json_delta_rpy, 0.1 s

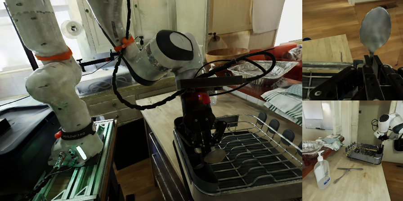R 408 -296 214, -6 -71 -71, -100 4 5, 8. Camera 282 -544 507, 5 90 -44, 99 -11 -11

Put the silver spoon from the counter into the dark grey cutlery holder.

{"arm": {"position": {"x": 0.2, "y": 0.8, "z": -4.2}, "grip": 0.00}}
